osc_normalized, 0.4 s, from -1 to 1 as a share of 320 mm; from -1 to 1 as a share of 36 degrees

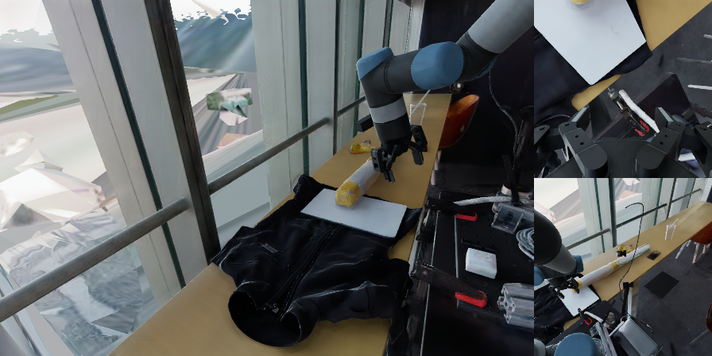R 354 -118 213, -30 -19 -94, -53 -78 32, 85. Camera 265 581 510, 56 -72 -42, -81 -58 -9

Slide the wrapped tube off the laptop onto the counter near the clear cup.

[0.265, -0.153, -0.086, -0.333, -0.120, -0.490, -1.00]
